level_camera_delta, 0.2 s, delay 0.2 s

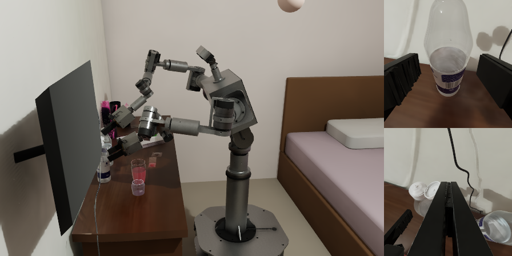R -443 605 1603, -74 57 -35, -43 0 90, 0. L -411 711 1553, -87 42 -26, -29 0 96, 72. Base. Camera 848, 0 34 94, 100 0 0

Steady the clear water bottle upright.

R498506501500500500500 L490507496
